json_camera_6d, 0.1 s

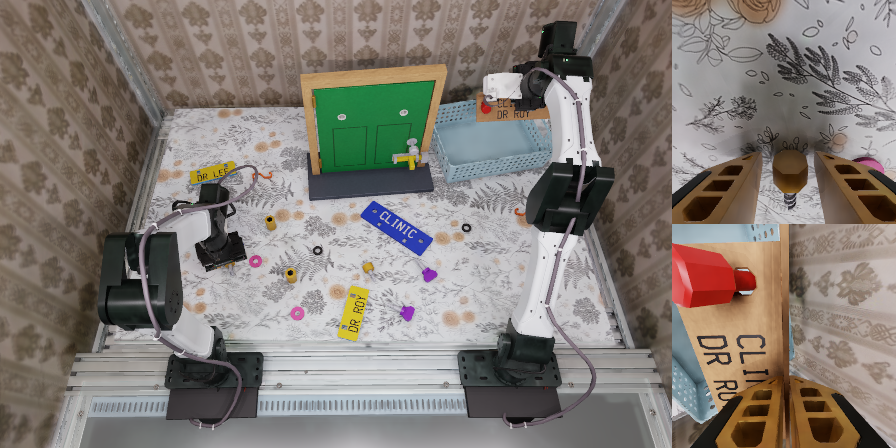R 422 -310 1009, 2 -16 99, -5 -99 -16, 2. L -258 89 1035, -1 40 91, 94 -31 15, 40. Camera 950, -3 -49 -87
{"right": {"position": [0.422, -0.310, 1.009], "rotation": [-0.999, 0.041, 0.030, -0.046, -0.986, -0.159], "gripper": 0.002}, "left": {"position": [-0.258, 0.089, 1.035], "rotation": [-0.339, -0.862, 0.377, 0.941, -0.306, 0.147], "gripper": 0.040}}

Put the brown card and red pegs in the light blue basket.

{"right": {"position": [0.418, -0.291, 1.055], "rotation": [-0.999, 0.023, 0.033, -0.025, -0.998, -0.050], "gripper": 0.000}, "left": {"position": [-0.258, 0.089, 1.035], "rotation": [-0.339, -0.862, 0.377, 0.941, -0.306, 0.147], "gripper": 0.040}}
